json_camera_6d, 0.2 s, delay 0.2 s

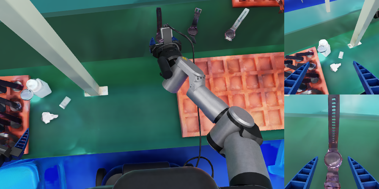R 85 -245 1073, -15 -64 76, 98 -18 4, 69. L -426 108 794, 24 -68 69, 95 30 -4, 102. Camera 1040, 0 -18 -98
{"right": {"position": [0.085, -0.245, 1.073], "rotation": [-0.110, -0.749, -0.653, 0.983, -0.181, 0.041], "gripper": 0.069}, "left": {"position": [-0.426, 0.108, 0.794], "rotation": [0.180, -0.668, -0.722, 0.953, 0.300, -0.039], "gripper": 0.102}}

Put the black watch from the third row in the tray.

{"right": {"position": [0.085, -0.247, 1.087], "rotation": [-0.113, -0.750, -0.652, 0.984, -0.177, 0.033], "gripper": 0.026}, "left": {"position": [-0.426, 0.108, 0.794], "rotation": [0.180, -0.668, -0.722, 0.953, 0.300, -0.039], "gripper": 0.102}}
